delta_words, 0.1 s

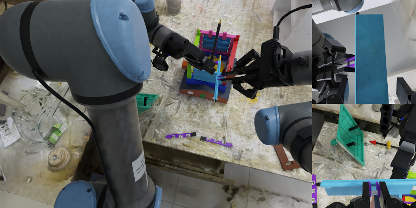R 137 535 308, -72 62 30, 18 -26 95, 13. L 106 562 359, 76 4 -65, 14 96 24, 55. Camera 885, -12 91 40, 99 13 0

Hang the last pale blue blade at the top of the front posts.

R right 0 close 13 L right 4 up 1 near 4 tipaway 0 open 1
